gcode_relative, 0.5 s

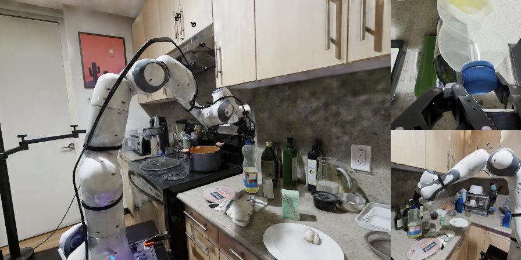R 733 165 217, 58 8 -81, -14 99 0, 42. Camera 32 -665 411, 41 90 -11, 90 -42 -6

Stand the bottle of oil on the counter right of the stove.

G91 G1 X-0.3 Y-0.5 Z-0.4 A0.3 B0.1 C0.5 S71.6
